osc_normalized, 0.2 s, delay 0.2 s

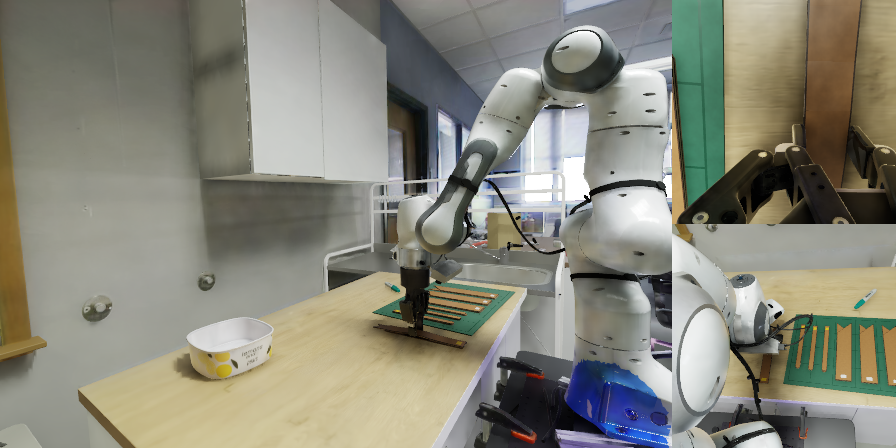R 392 8 19, 0 1 -100, 0 100 1, 33. Camera 49 797 362, 60 -80 -7, -80 -60 -4

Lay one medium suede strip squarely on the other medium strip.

[0.000, 0.000, 0.000, 0.000, 0.000, 0.000, 0.99]
